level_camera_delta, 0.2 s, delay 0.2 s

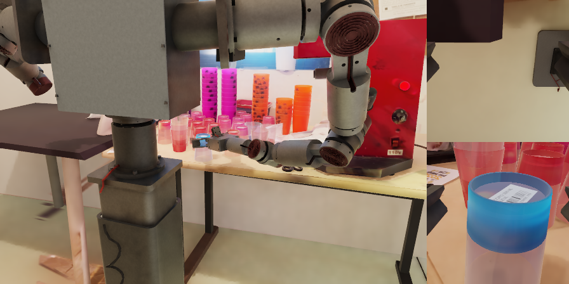R -47 370 1217, -49 15 86, 86 -4 51, 81. L -503 272 1239, -2 100 -3, 94 1 -34, 82. Camera 456, 0 30 95, 100 1 0

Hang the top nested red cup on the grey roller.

R503480495500500500501 L500500500
